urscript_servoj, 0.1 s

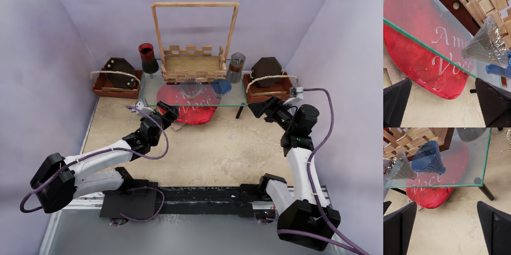R joints -14 50 33 5 -40 28, 308 -251 244, 88 45 -17, 28 -77 -57, 85. L joints -44 61 27 15 -38 -62, 300 128 179, 96 -8 -27, 15 -66 73, 91. Camera -144 12 857, 48 1 -88, 4 -100 1
servoj([-0.2374, 0.8712, 0.5743, 0.0918, -0.6950, 0.4871]) # right
rq_move(15) # right
servoj([-0.7594, 1.0646, 0.4704, 0.2613, -0.6560, -1.0777]) # left
rq_move(0) # left

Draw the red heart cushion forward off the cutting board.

servoj([-0.3072, 0.8631, 0.5016, 0.1100, -0.7932, 0.6023]) # right
rq_move(17) # right
servoj([-0.8584, 1.1832, 0.4194, 0.4411, -0.7876, -1.3039]) # left
